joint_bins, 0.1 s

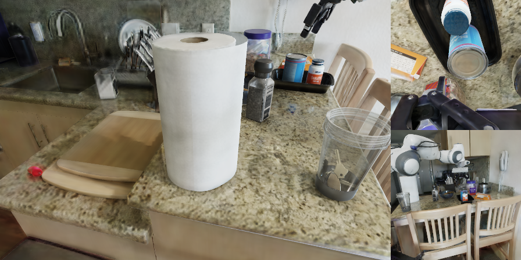R joints -47 34 38 -69 -11 115 -25, 738 -245 195, 31 6 -95, -18 98 0, 89. Camera 258 589 369, 69 -50 -53, -60 -80 -3

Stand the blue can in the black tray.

done
